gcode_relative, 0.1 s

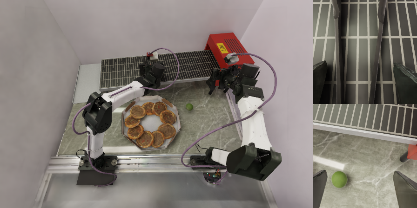R 366 -319 293, 85 28 -44, 31 -95 -1, 80. L 486 21 224, 94 13 -30, 14 -99 -1, 80. Camera -121 -3 856, 51 -1 -86, -1 -100 1

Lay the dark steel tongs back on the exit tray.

T1 G91 G1 X0.0 Y0.0 Z0.0 A0.0 B0.0 C0.0 S81.3
T2 G91 G1 X-0.2 Y0.1 Z-2.2 A0.1 B0.1 C0.0 S74.8
